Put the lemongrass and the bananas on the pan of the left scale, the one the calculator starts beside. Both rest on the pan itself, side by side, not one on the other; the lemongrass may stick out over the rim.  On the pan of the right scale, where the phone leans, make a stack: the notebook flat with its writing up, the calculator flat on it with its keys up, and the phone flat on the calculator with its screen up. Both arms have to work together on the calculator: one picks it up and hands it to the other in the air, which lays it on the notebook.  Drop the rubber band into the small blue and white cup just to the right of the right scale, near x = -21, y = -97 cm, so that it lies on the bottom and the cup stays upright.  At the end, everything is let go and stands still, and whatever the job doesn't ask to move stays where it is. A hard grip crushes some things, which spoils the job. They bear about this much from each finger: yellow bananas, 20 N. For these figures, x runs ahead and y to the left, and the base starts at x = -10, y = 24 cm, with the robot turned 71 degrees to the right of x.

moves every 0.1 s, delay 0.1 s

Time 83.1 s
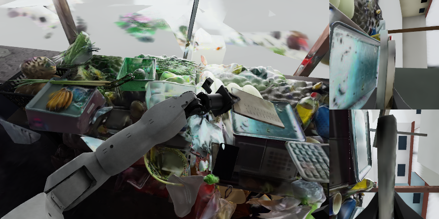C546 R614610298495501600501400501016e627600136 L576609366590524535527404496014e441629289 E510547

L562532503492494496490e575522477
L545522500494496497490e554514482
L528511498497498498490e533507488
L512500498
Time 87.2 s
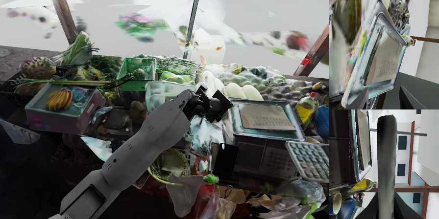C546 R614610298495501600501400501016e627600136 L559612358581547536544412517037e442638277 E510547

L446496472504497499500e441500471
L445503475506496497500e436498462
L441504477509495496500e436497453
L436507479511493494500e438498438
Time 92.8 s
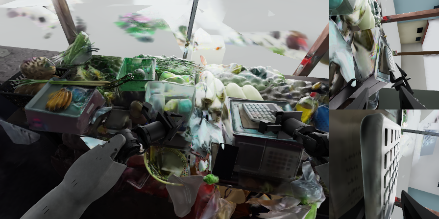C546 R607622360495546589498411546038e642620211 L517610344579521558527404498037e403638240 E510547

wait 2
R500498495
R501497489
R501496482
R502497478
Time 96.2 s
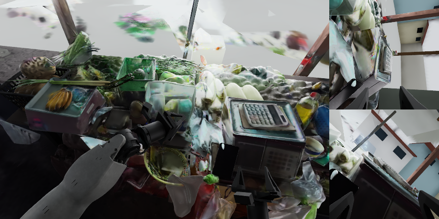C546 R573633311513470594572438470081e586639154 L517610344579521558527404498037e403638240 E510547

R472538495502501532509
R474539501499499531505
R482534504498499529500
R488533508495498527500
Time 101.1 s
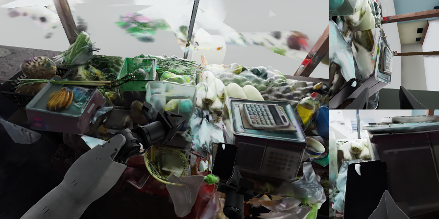C546 R570646318534500594594505466000e565645159 L517610344579521558527404498037e403638240 E510547

R495464492504496500500
R491476497503496501500
R489483500503496501500
R488485502504496501500
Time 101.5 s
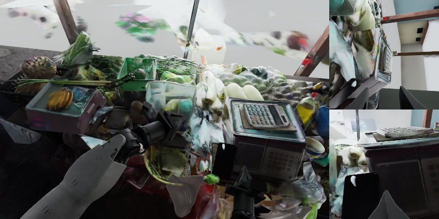C546 R572641315533500594594505467000e567643156 L517610344579521558527404498037e403638240 E510547

R488485502504496501500
R488485502504496500500
R488485502504496500500
R492488502503498501500
R494492501
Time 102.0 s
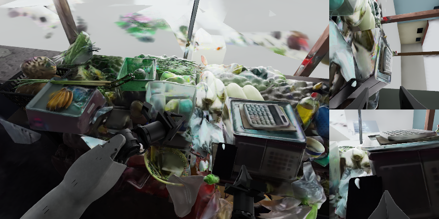C546 R570639315531498595595506469000e567643156 L517610344579521558527404498037e403638240 E510547

R496495501
R498496501
R499497500
hold
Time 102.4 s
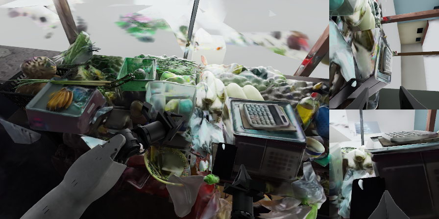C546 R569638315531498595595506470000e566643156 L517610344579521558527404498037e403638240 E510547

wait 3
R497503502499499500513
R495508503498499500513
R492514505497500500530
R491518507496500500521
R490519507496499501531
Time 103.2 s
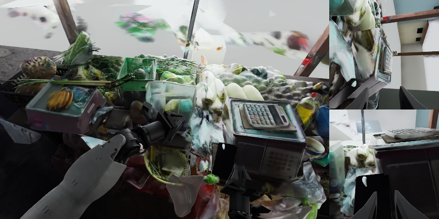C546 R566642317529500596596506471031e565643157 L517610344579521558527404498037e403638240 E510547

R492518507496499501522
R492519507496500501531
R491519507496500501521
R492518508497500501528
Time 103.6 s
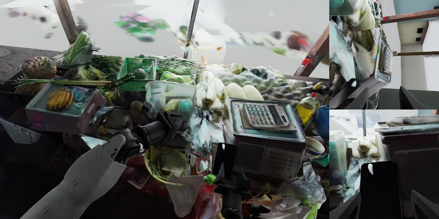C546 R562649319528505596596506472071e563645160 L517610344579521558527404498037e403638240 E510547

R495518509497500500519
R498517512498500500510
R501516515
R503513516
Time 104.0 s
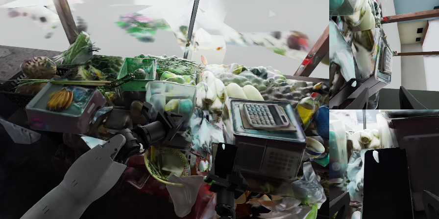C546 R561656323528507596596505472090e562647164 L517610344579521558527404498037e403638240 E510547

R504510516
R505506515
R506504514
R506502511
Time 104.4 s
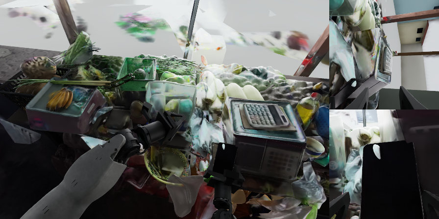C546 R562659329528507596596505471090e561648169 L517610344579521558527404498037e403638240 E510547

R504503509
R500500500 B500500500
R500500500500500500500
hold
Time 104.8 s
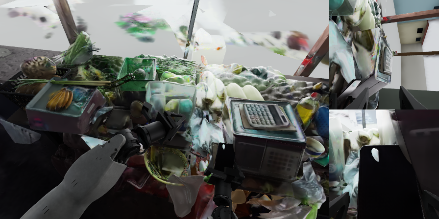C546 R562659330528506596596505471090e561649171 L517610344579521558527404498037e403638240 E510547

hold
hold
hold
R500495494 L506508496505505500500
R498489488 L512517493509510500500
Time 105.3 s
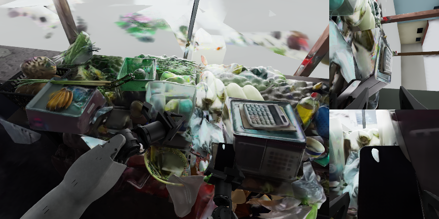C546 R562658330528506596596506471090e562648169 L518609343580518556526404494037e403638240 E510547

R501482480 L518531489513514500500
R504478476499499500500 L519539489515515501500
R519470470499495499500 L520541488515516501500
R534464466498492498500 L520539490515516500500
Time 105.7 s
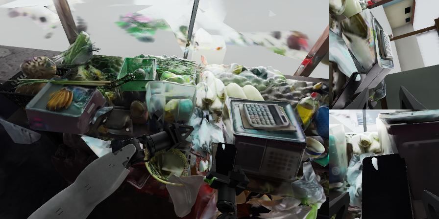C546 R563650322524507597597507475090e567645161 L527624337592507540521408468037e403638240 E510547

R548461465498491497500 L518535494515515500500e509502511
R547461466498489497500 L517533496514514500500e512503515
R546464470498487498500 L518531497512512500500
R549467472497487497500 L520530497512511500500
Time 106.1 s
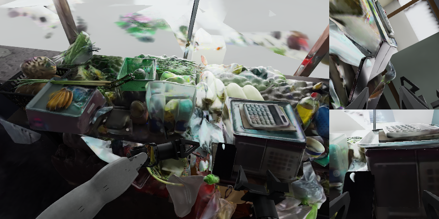C546 R583634309511508599599505489090e586635148 L535639333598502519512416446037e405638244 E510547

R554471476496486497500 L517526502511509499500
R556473479496485497500 L515525506509508499500
R557476482496485497500e539465484 L514524506507507499500
R558479483496485497500e527474491 L514524505507506500500
